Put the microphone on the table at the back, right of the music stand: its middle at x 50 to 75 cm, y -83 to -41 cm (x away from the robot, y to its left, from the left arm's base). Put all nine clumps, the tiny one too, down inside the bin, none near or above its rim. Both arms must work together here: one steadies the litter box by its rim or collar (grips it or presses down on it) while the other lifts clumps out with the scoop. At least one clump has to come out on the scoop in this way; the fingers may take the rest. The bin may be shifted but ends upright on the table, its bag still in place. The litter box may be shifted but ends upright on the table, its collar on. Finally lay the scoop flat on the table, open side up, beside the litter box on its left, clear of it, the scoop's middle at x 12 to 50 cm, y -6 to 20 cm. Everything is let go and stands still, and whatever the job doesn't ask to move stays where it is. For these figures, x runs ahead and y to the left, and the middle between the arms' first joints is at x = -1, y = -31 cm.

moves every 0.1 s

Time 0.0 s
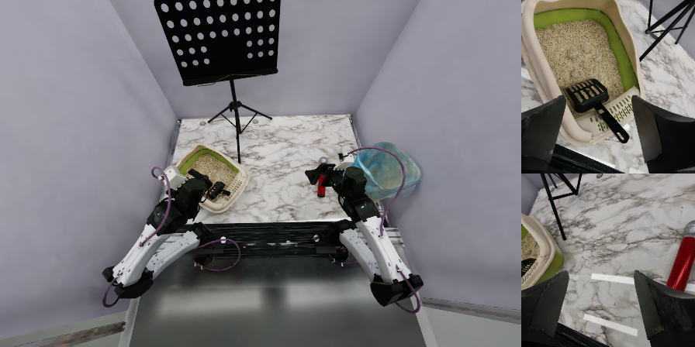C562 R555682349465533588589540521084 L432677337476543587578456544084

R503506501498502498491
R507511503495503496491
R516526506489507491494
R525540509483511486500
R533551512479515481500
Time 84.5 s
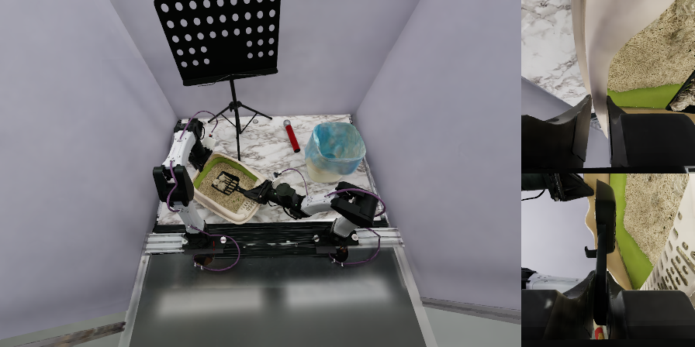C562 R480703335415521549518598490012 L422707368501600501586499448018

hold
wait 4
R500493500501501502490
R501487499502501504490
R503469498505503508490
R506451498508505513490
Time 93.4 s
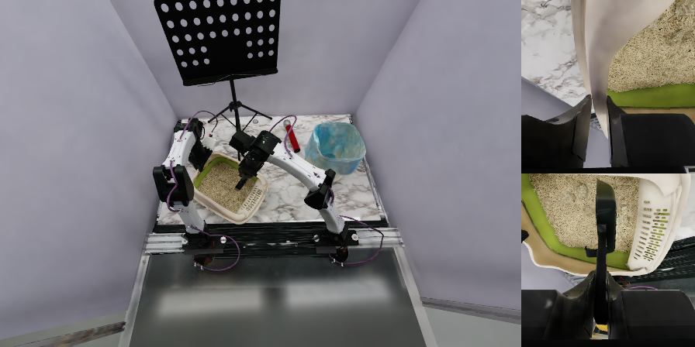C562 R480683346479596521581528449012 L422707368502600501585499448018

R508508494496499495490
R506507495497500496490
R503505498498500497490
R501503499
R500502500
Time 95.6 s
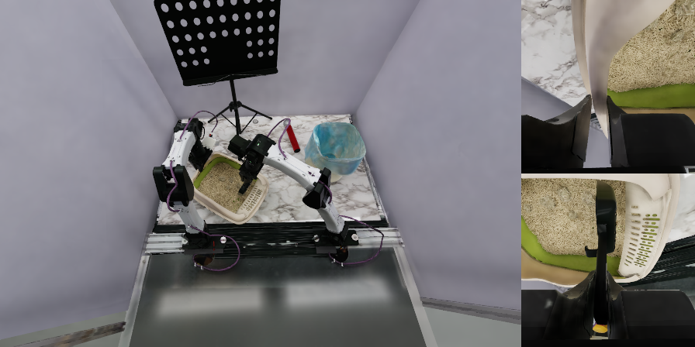C562 R480691345487598516584520449012 L422707368502600501585499448018

R496527503503500504490
R500523501507500512490
R504517498512500519490
R502517501515500523490
R497520505516500524490
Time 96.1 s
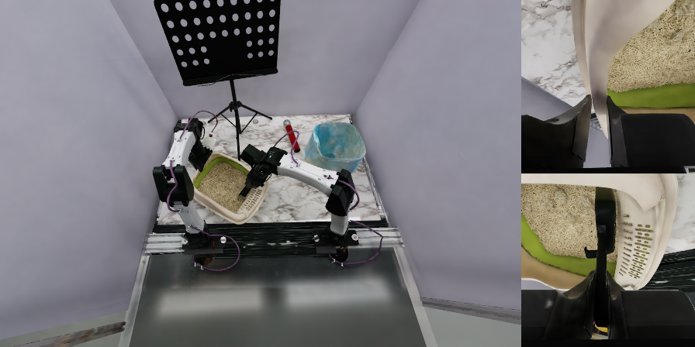C562 R485699342473594523579535450012 L422707368502600501585499448018

R493523507517500525490
R488525510517499524490
R488524511517499524490
R480516517514499518490
R474510521510499513490
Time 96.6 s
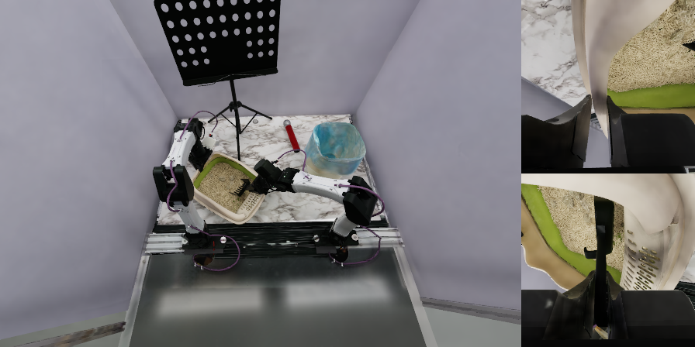C562 R484707342451580536567561457012 L422707368502600501585499448018

R467503526507499507490
R465504527504499503490
R463501528504500503490
R466504526504500502490
R467504523504500503490
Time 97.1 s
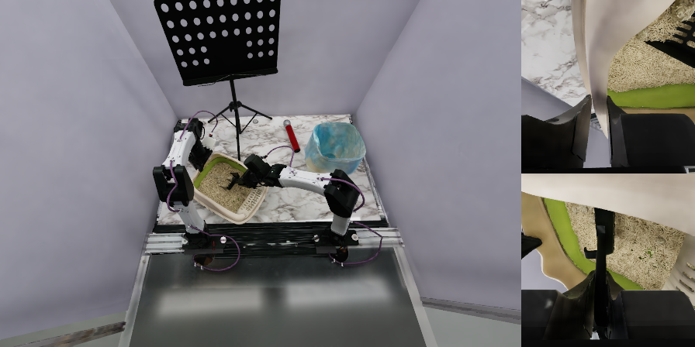C562 R470708352446574539563567460012 L422707368502600501585499448018

R468505522504500503490
R469505519504500503490
R471504516504500502490
R474504512504500502490
R476504509503500502490
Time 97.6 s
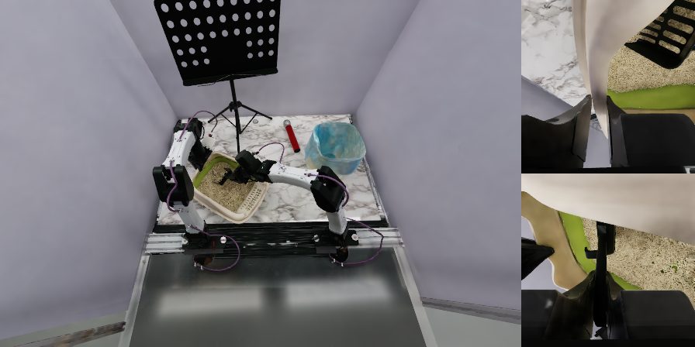C562 R460709359444572540561569461012 L422707369501600503586501448018

R477505506504500502490 L501500498
R476506503504500503490 L503500496
R479506502505500504490 L505500495498500498490
R482506501505500505490 L507500493497500497490
R484503501507500509490 L508500493497501497490
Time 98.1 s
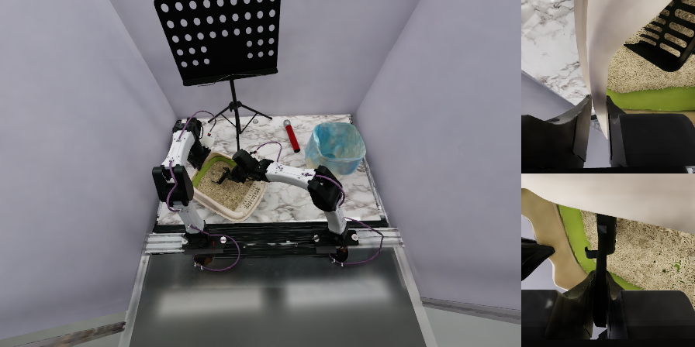C562 R458709359444572541561569461012 L420707370499600504586503449017

R486501500509500513490 L508500493497501497490
R489496498513500519490 L508500493497501497490
R491489497516500524490 L508500493497500497490
R495482494517499526490 L508500493497500497490
R498474491518499526490 L508500493497501497490
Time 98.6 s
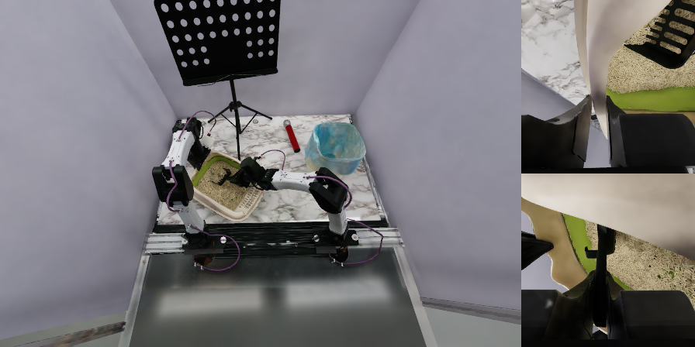C562 R461713357436561547551579467012 L420707370498600504586504449017

R506467483516499524490 L508500493497501497490
R514460475515499521490 L508500493497501497490
R521454469514499520490 L507500493497500497490
R523450470513500520490 L503500493497499498490
R523453472514501521490 L499500494498499499490
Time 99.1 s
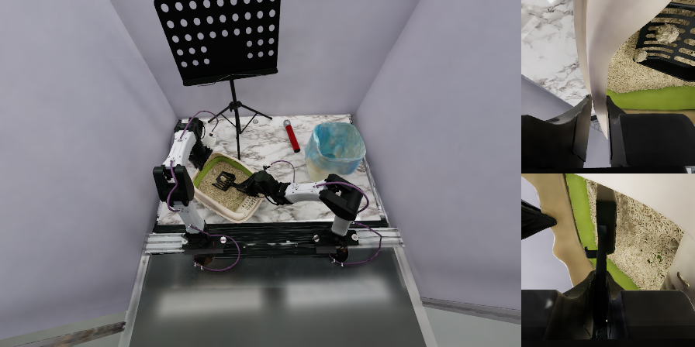C562 R470711346428547550541588476012 L422707370500600504585502447018

R523461473513501522490 L499500494
R521469475513501521490 L498500495
R518472477512501521490 L498500495
R512468485511502520490 L498500495
R507464490510502519490 L499500496
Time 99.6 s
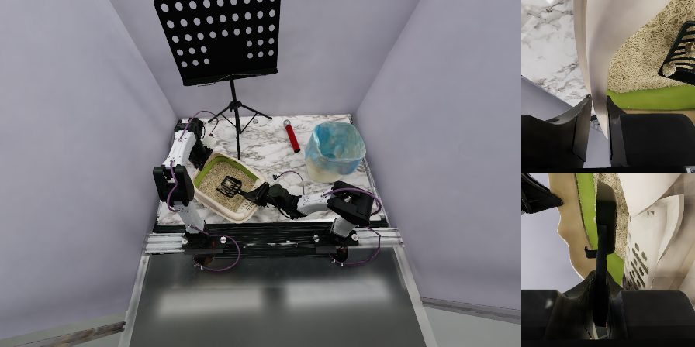C562 R479712336423536553532593483012 L422707370501600503585501447018

R502462496508502517490 L499501496
R500464499507502515490 L499500496
R500469499505501512490 L499500497
R500474498504501510490 L499501497
R501477497504501509490 L499501497
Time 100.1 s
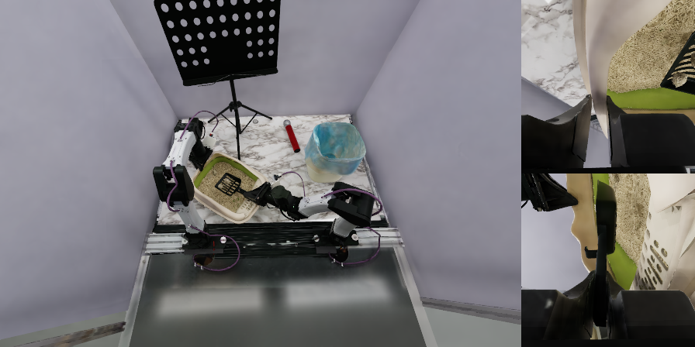C562 R479708336422528555525596487012 L423707369501600503585500447018

R501478497503501508490 L499501498
R500480498503501508490 L499501498
R499484500502501506490 L499501498
R499491501501500504490 L499500498
L499501499
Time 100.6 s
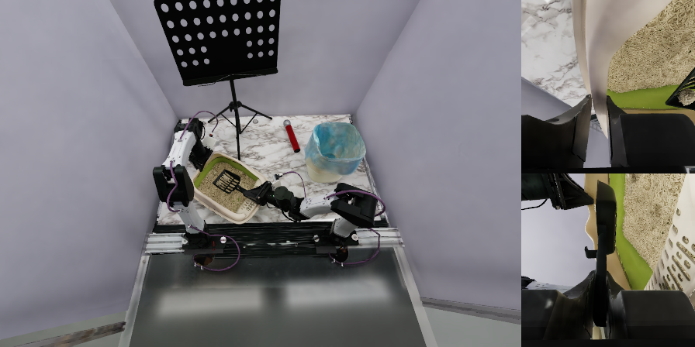C562 R479702335420521557518598490012 L423707369502600502585500448018

L498501499
R500502499 L498500500
R500503499
R500503499
R500503499
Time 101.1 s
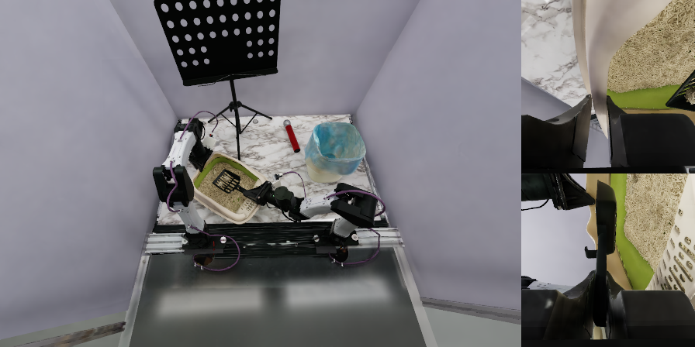C562 R479702335420520557518598490012 L423707369502600502585500448018

R500502500
R500502500
R500502500
R500502500
R500502500
R500502500
R500502500
R500502500
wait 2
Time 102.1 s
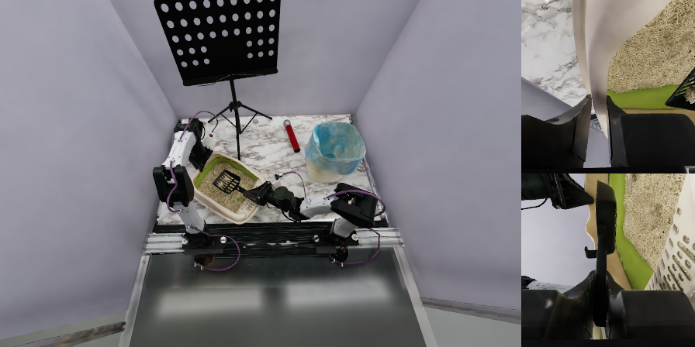C562 R479703335420521556518598489012 L423707369502600502585500448018

hold
hold
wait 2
R499500503499500498490
R498500506498500496490
R495500512494500491490
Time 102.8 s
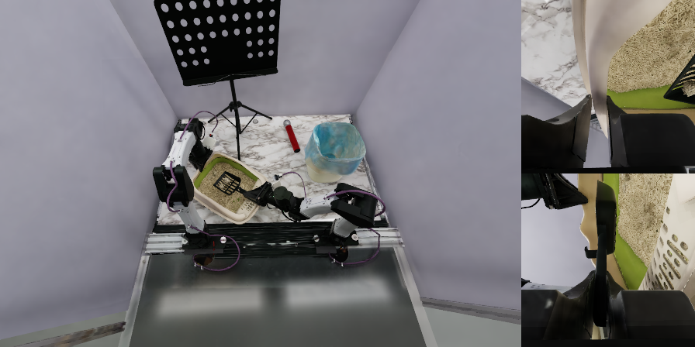C562 R480705335420524556521597488012 L423707368502600502585500448018

R491495518491499487490
R489493523489499483490
R491498523486498480490
R493510519484497476490
R495519515482496473490
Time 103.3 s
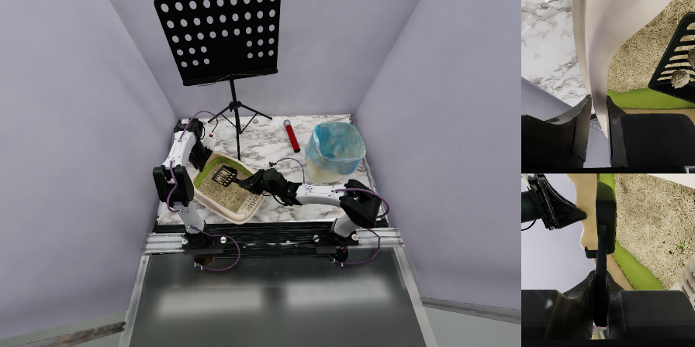C562 R474697346426543552536590477012 L423707368502600502585500448018

R494529511483496473490
R494538507483496472490
R494542504485497473490
R493540503486497475490
R486531508492498483490
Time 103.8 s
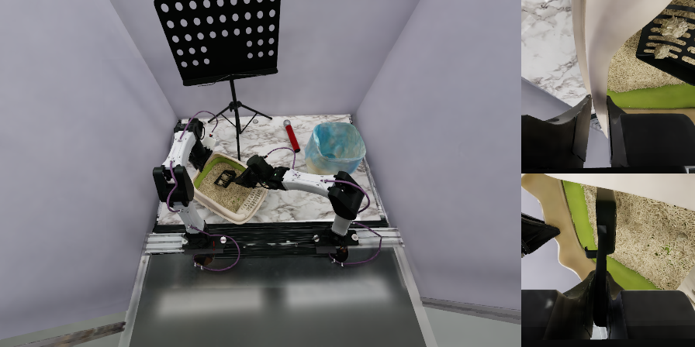C562 R468704351439567541556574463012 L423707368502600502585500448018

R481525512496498490490
R478520514499498495490
R476515515501498497490
R475509515
R476505515502498500490
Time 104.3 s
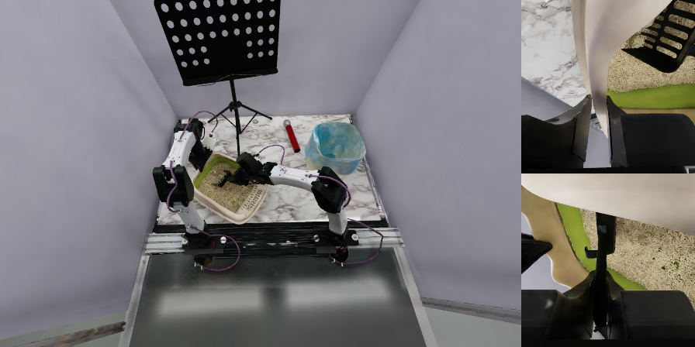C562 R460709356441572538560570461012 L422707368501600502585500448018

R478504515
R477505516503499501490 L502500502
R478505516504500502490 L505500502
R480505517506501503490 L508500502501501497490
R483506516507501504490 L510500502501501496490
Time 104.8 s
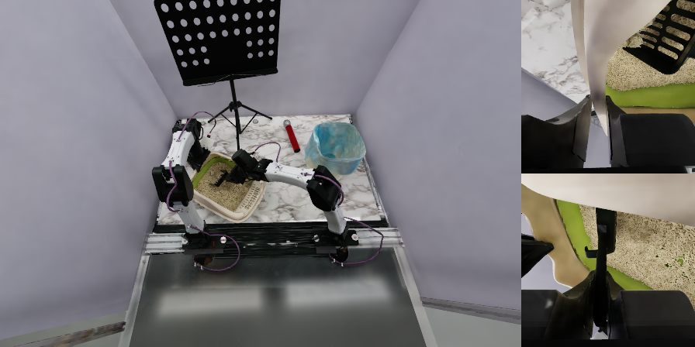C562 R456709357441573535561568461012 L419707368498600501586503449018

R485505516507501505490 L511500502501501496490
R487502516510502510490 L511500502501501496490
R489499514513502514490 L511500502501501496490
R492495512517502520490 L511500502501501496490
R494488511519502525490 L511500502501500495490
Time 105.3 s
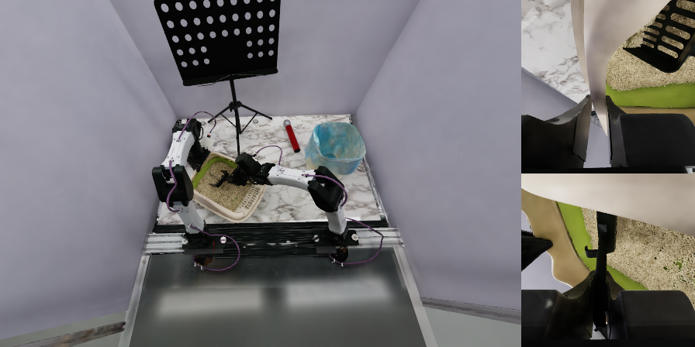C562 R458711356436567537556574464012 L419707368497600501586503449018

R500481507520503525490 L511500502501500495490
R505472501519503525490 L511500502501501495490
R512465492517502522490 L511500502501501495490
R520458487515503519490 L511500502501500495490
R524453481514503518490 L509500502501500496490
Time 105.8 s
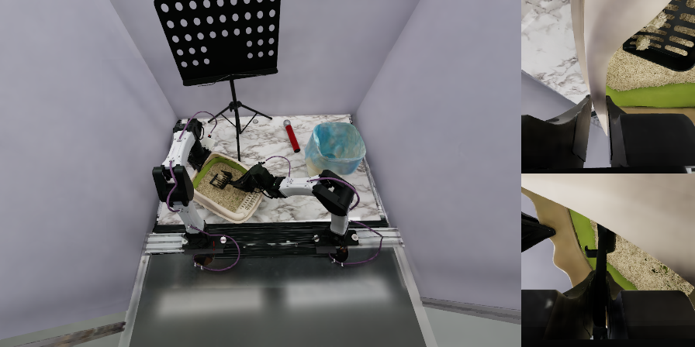C562 R466712351426550545542586473012 L420707368499600501586502448018

R525456477513502517490 L506500502501500497490
R524468473512502517490 L504500502
R524478472511502516490 L503500502
R521483475511502516490 L502500502
R518482478511502517490 L502501502
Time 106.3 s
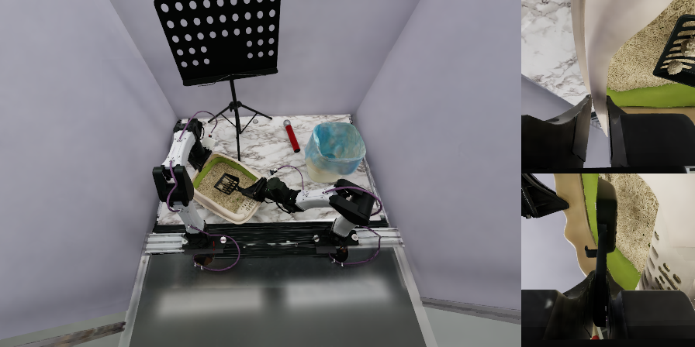C562 R477709338421537549532593482012 L422707368501600501586500448018

R511477487510503516490 L501500502
R507474492509503515490 L501500502
R501473498507503512490 L501500502
R500476501505503510490 L501500502
R499481502504502507490 L500500502
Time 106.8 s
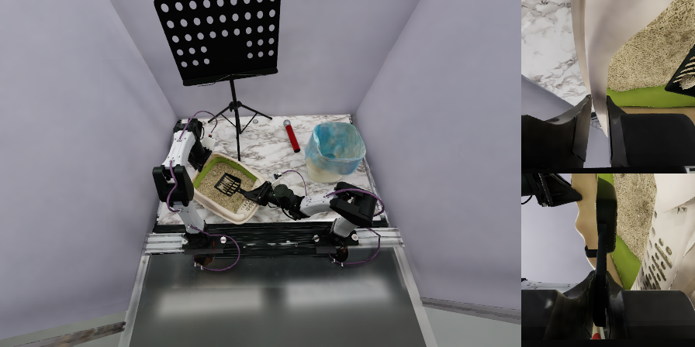C562 R480706335418526551523597487012 L422707368501600501586500448018

R499485501503502506490 L500500502
R499488501503502505490 L500501502
R500489501502502504490 L500500502
R500491500502501503490 L500500502
R500494500 L500500502
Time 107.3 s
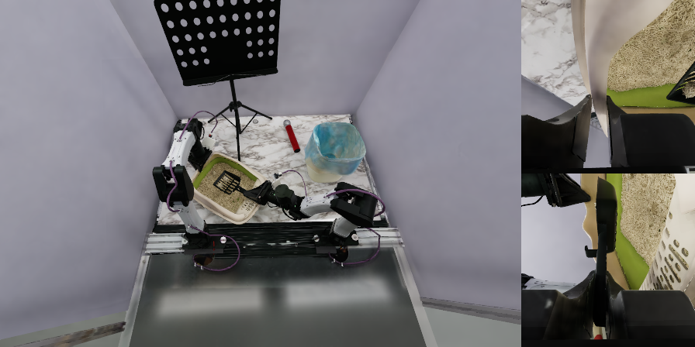C562 R480703335418522553519598489012 L422707368501600501586500448018

R500497500
hold
hold
R500502499
R500502500
